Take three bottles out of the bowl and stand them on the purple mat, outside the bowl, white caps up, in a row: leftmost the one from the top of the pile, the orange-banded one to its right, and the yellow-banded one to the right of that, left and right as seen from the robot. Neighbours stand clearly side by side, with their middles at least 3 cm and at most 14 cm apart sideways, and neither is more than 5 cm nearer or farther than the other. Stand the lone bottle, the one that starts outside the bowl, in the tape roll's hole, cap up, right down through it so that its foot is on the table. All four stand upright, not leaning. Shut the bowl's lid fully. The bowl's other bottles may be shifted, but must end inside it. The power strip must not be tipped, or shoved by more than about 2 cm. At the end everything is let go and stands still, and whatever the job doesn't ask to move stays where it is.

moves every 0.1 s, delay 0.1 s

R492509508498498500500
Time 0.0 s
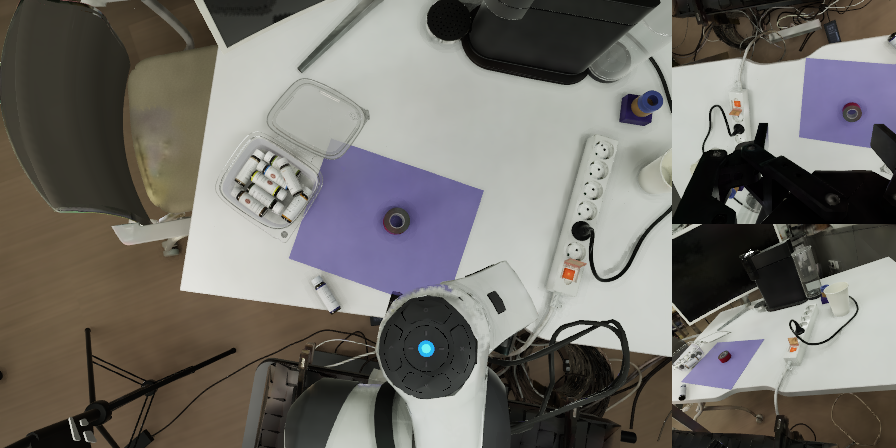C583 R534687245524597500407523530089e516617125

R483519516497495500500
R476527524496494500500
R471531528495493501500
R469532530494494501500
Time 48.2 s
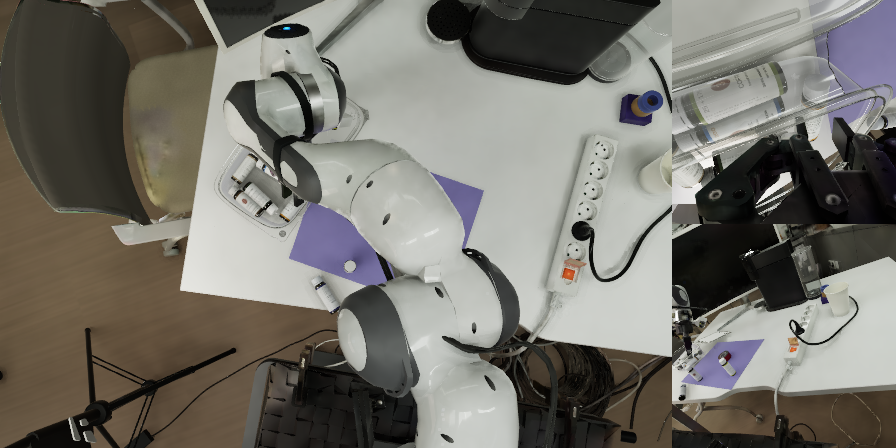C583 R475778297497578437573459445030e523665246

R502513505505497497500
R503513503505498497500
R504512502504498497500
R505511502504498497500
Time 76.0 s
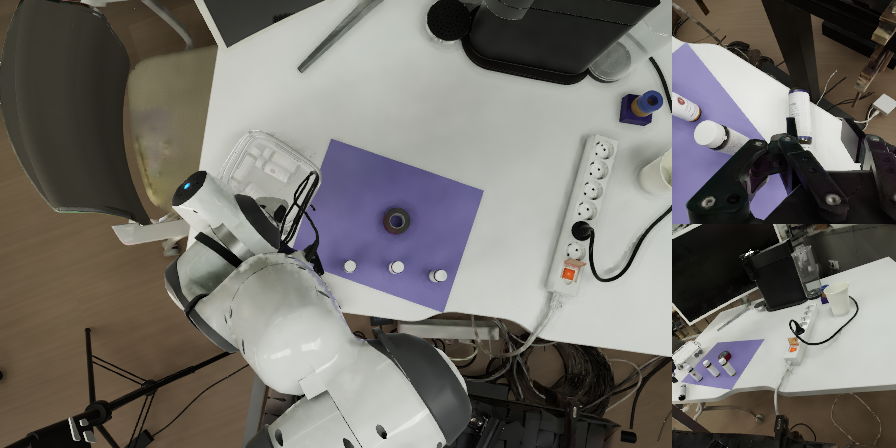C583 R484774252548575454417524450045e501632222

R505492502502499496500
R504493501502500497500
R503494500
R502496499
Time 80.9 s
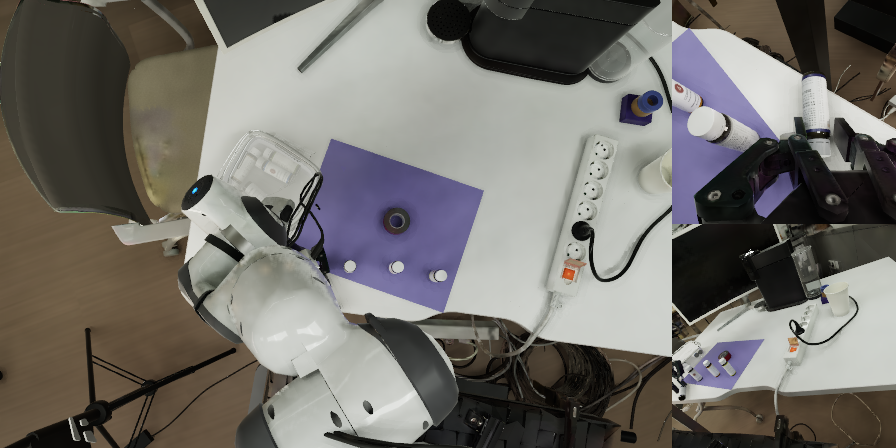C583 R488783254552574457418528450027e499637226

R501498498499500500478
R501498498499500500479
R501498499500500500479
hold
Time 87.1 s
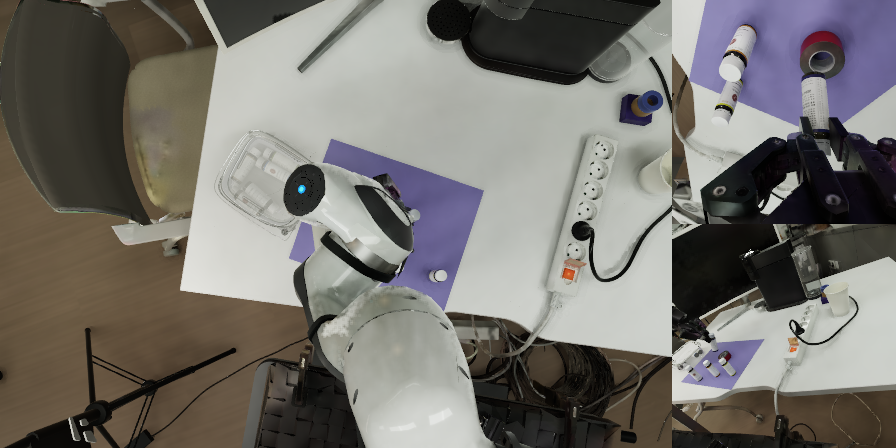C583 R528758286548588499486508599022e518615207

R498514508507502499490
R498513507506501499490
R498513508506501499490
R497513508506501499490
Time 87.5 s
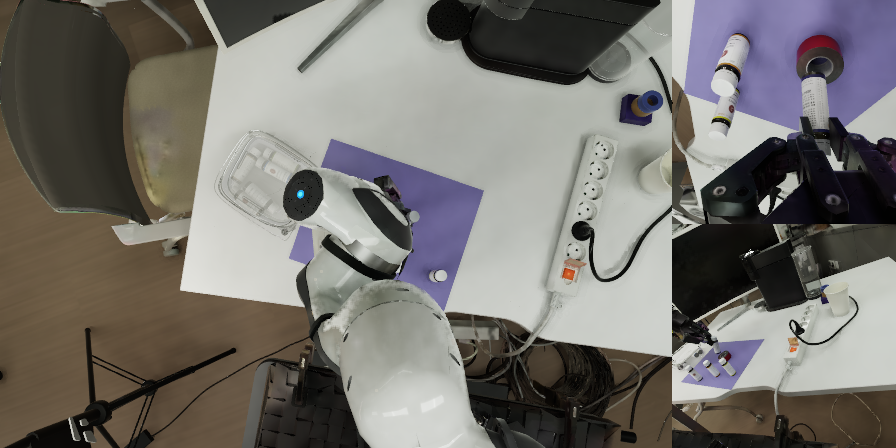C583 R528761285549587500490505599022e517616209

R497511508506500499490
R497508509505499499490
R497505509504498500490
R497503509504498500490
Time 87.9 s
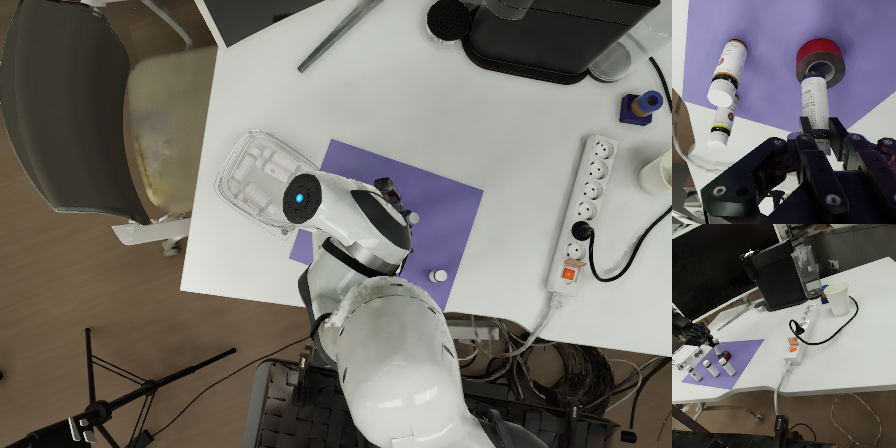C583 R529763285550587501493503600022e516617210

R497503509504498500490
R496503509504498500490
R497503507503498500490
R498503504
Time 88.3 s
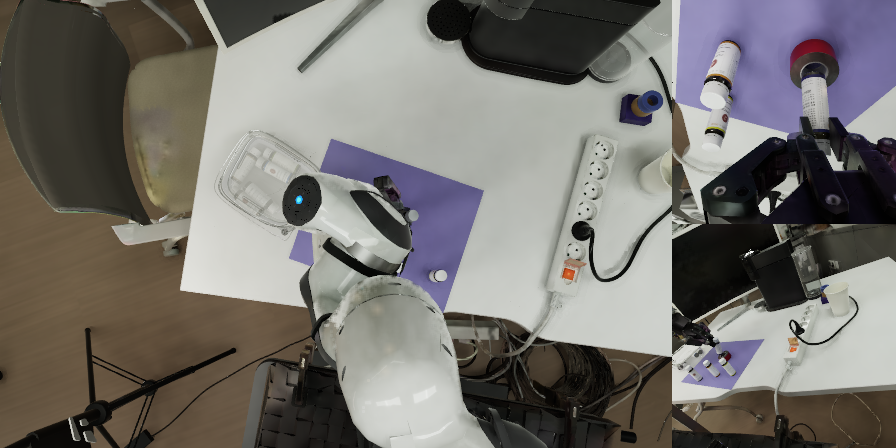C583 R528764287549587503491501600022e515617210

R499501502
hold
hold
hold
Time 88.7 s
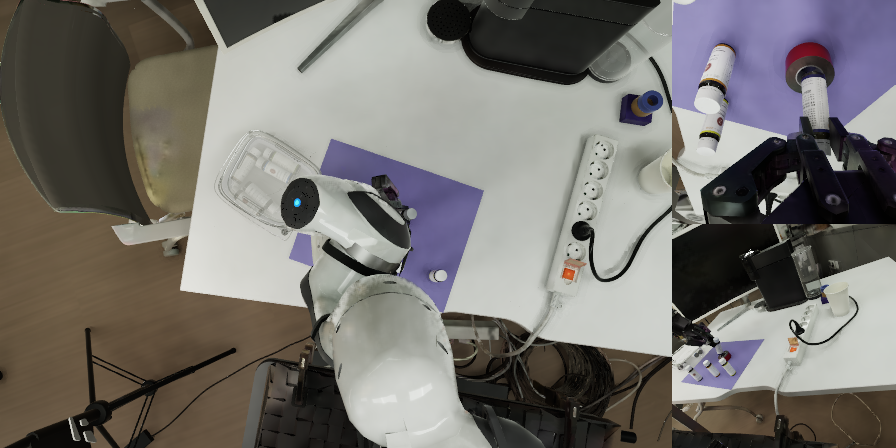C583 R528764288550587505491500600022e515618211

hold
R502502499
R504504497
R503506497
R502507497
R501507497
R501506497
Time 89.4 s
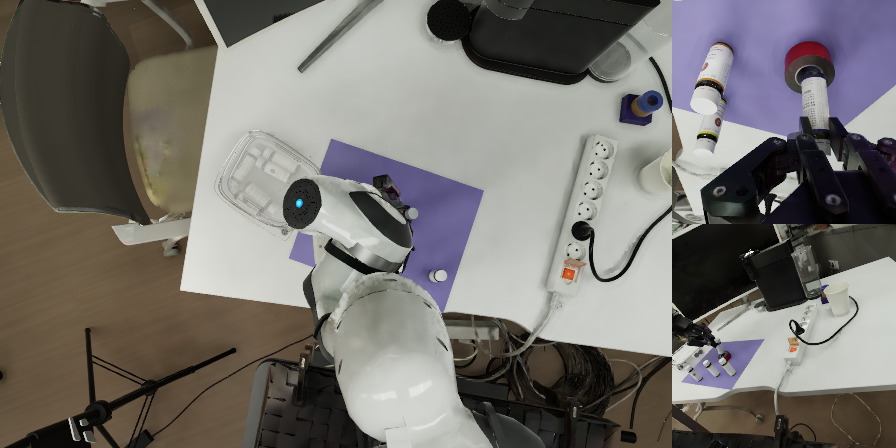C583 R528766288550587505490500600022e515618212

R502505498
R503504498
R504503499
R504502499
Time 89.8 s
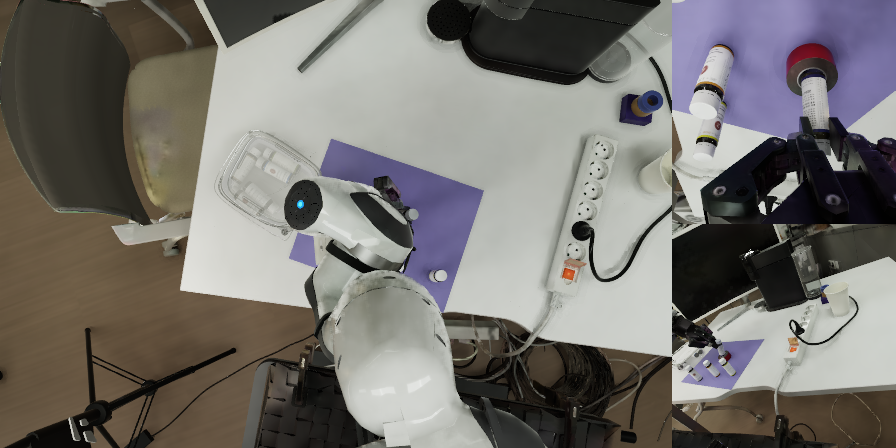C583 R529767287550587505490500600022e514619212

R504503499
R505503499
R505504498
R505505498
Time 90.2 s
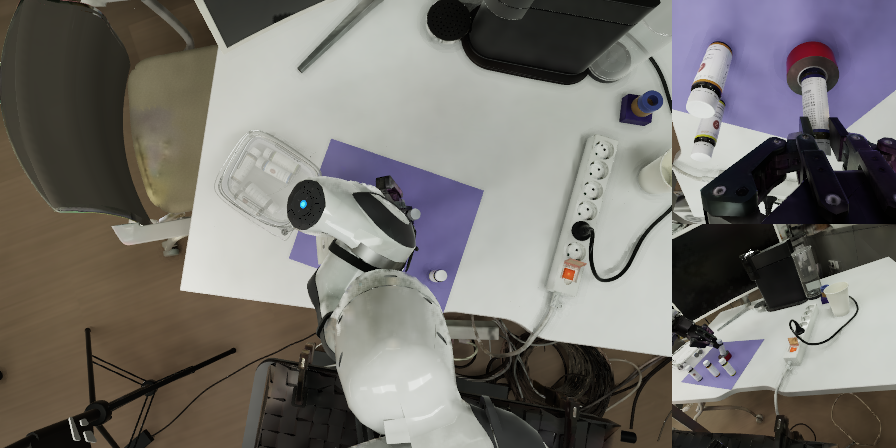C583 R530767288550587505490500600022e514619213

R504504498
R502503498
R502502498
R501501498
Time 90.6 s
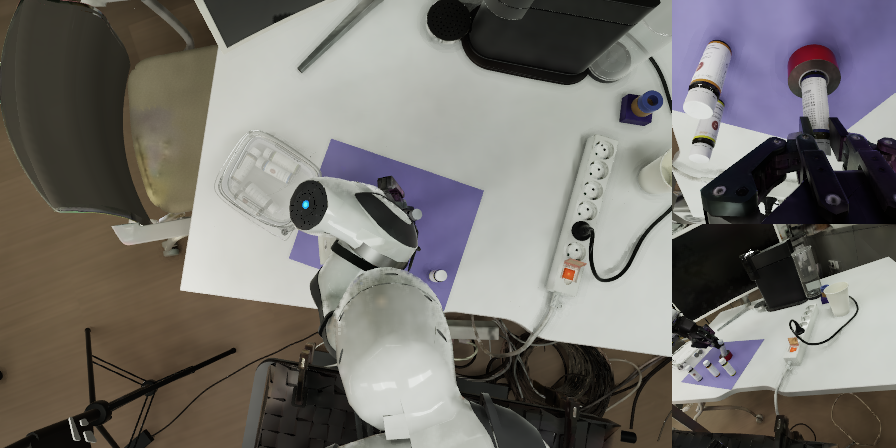C583 R531768288550587505490500600022e514619213

R501501498
R501501498
hold
hold
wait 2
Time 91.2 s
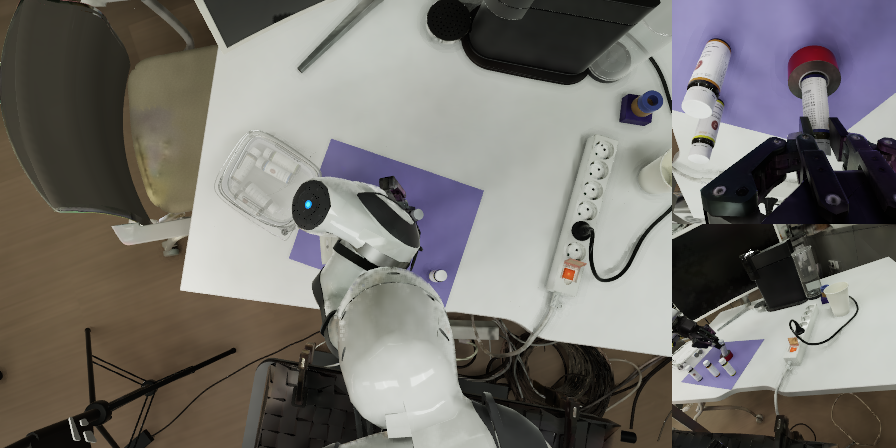C583 R531768287550587505491500600022e514620213

hold
R497499499500500496490
R495499499501500491490
R493500499501501485490
R491501500501501481490
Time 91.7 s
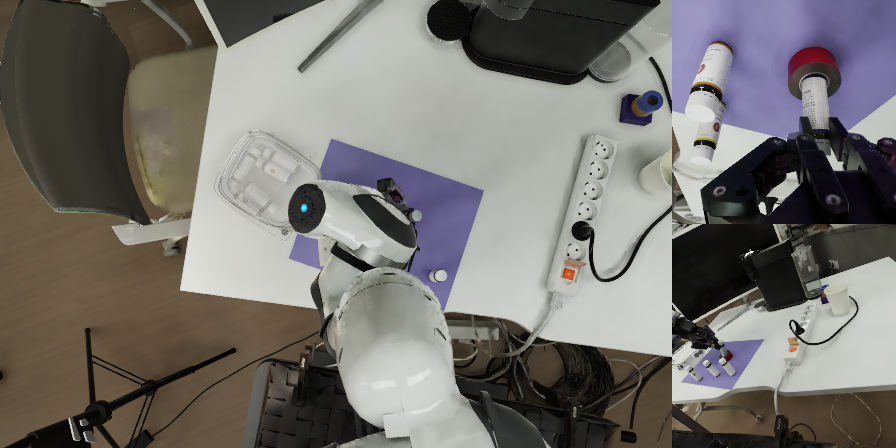C583 R531769287552585506490499600022e513620214

R489503502501501480490
R490504505502500480490
R494504506501500484490
R496504507501500486490
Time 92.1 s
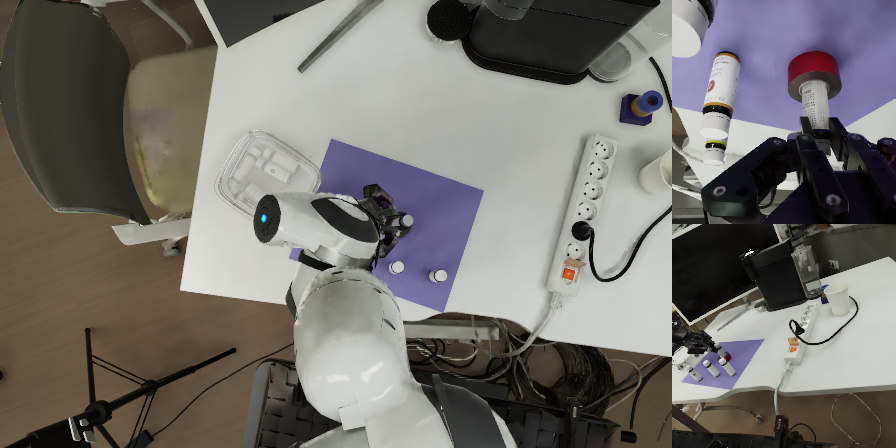C583 R527770285565576506490500600022e507624215

R497503507501501487490
R498502507501501487490
R497501506501500489490
R497501506501500491490
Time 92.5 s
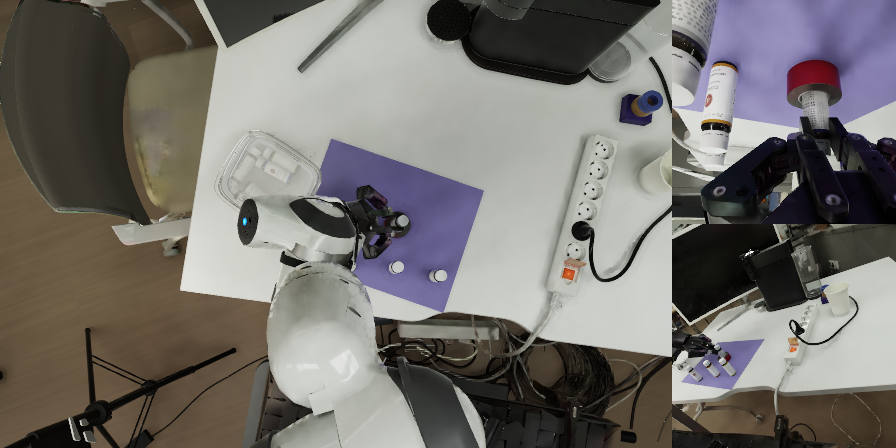C583 R526772285572569507491500600022e501628218

R498501506501500493490e480513501
R498501506501500495490e482511499
R499501505500500496490
R499501504
